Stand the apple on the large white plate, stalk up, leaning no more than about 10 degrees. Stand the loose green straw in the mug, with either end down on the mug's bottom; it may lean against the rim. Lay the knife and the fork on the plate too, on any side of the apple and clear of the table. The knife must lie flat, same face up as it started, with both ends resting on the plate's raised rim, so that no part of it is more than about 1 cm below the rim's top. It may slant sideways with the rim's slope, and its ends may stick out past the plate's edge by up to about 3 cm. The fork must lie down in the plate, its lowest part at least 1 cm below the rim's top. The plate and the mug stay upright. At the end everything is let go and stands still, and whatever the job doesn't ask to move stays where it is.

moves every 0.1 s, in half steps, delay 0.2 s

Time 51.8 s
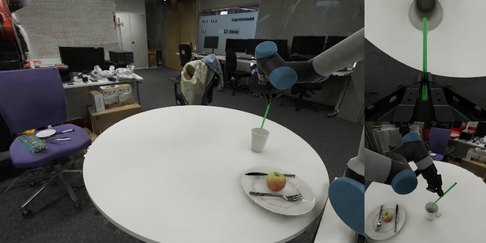C525 R608578475539582542426500568007

R486640485
R488626486
R491598488
R494576491
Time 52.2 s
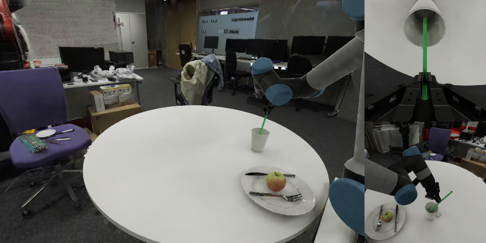C525 R606593474538582542426500568007

R496554493
R497540495
R499528496
R500520498
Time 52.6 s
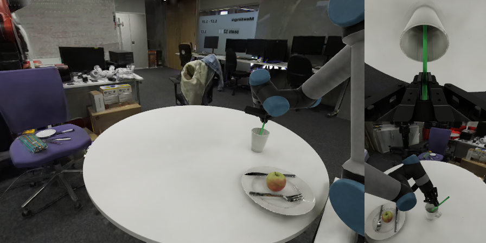C525 R605602473538582542426500568007

R500514498
R500512498
R500510498
R502510500
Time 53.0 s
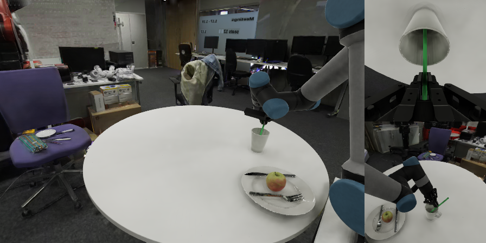C525 R605604473538582542426500568007

R502508500
R502506500
hold
hold
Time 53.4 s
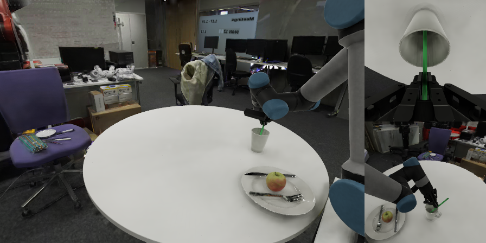C525 R605605473538583541426500568007

hold
R500498500500500500540
R500496500500500500540
R500496500500500500540
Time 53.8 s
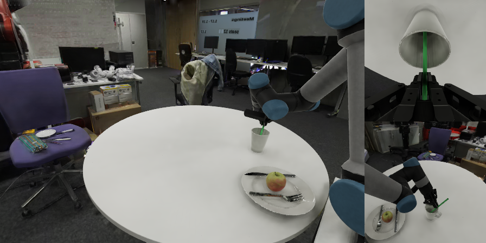C525 R605606473539583541426501568007

R500496500500500500540
R497488497500500500540
R492478494500500500540
R481448482500500500538
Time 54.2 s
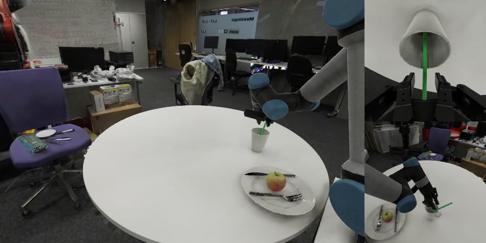C525 R605606472539583541426501568041

R471422472502500500538
R462400464502500501527
R459388459502500501513
R462400464
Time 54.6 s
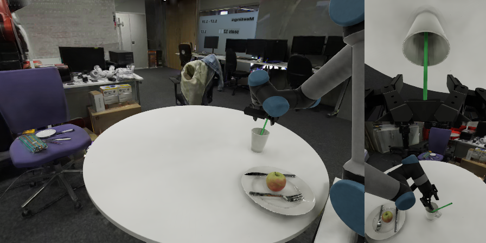C525 R603601470539583540427501568078

R468414469
R476440479
R485460487
R490474494
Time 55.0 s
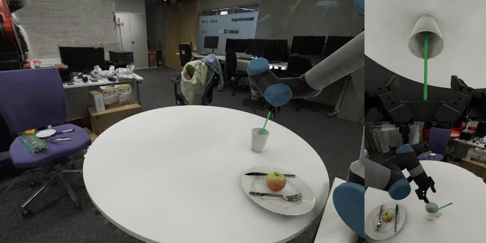C525 R599590466539583540427501568085

R494484499
R496490501
R497494503
hold
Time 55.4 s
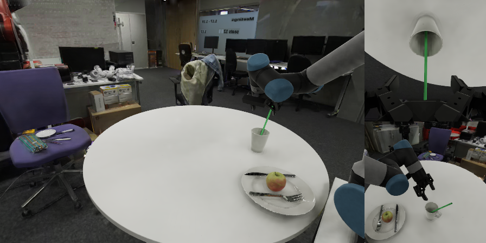C525 R598587465538583541427501568085

hold
hold
R502504500
R502504500
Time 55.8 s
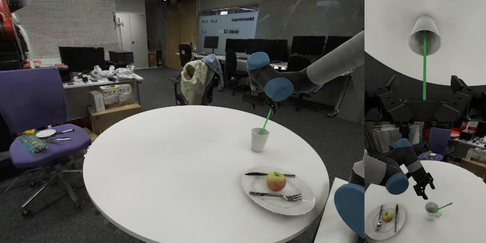C525 R598586465538583541427500568085

R502504500
R502506500
R502506500
R502506500
R501506498
R501504498
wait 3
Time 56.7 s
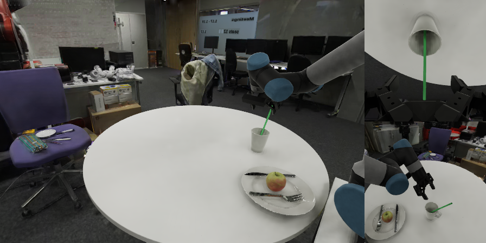C525 R598586465538583541427500568085

hold
hold
hold
hold
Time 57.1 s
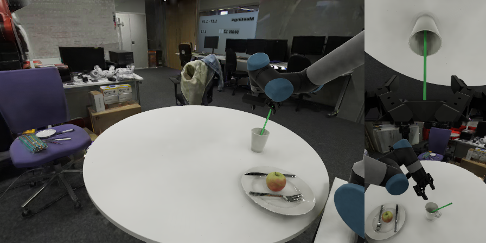C525 R598586465538583541427500568085

hold
hold
hold
hold
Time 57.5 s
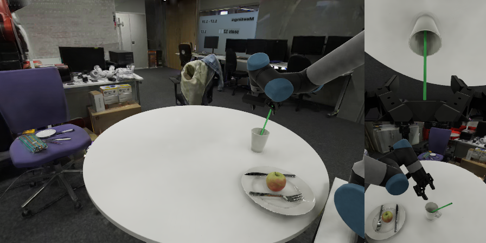C525 R598586465538583541427500568085

hold
hold
hold
hold
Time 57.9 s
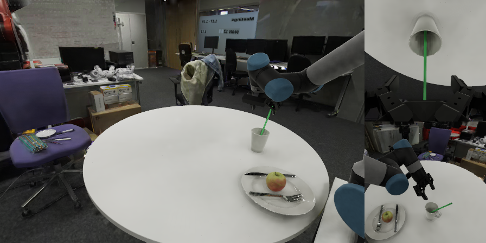C525 R598586465538583541427500568085

done
